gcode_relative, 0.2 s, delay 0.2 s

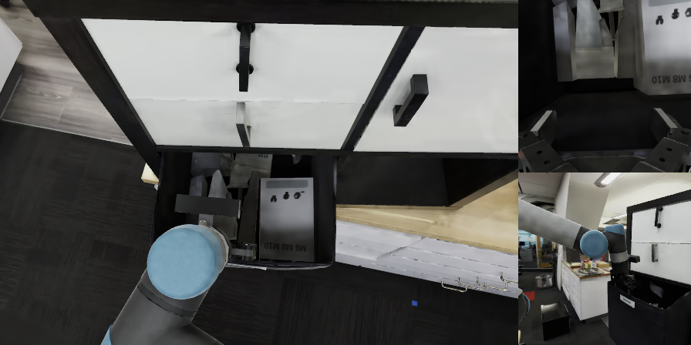R 506 -24 337, 22 2 -98, 8 -100 0, 85. Camera 402 -115 1051, 34 5 -94, 17 -99 1

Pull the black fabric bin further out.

G91 G1 X-2.4 Y0.0 Z0.0
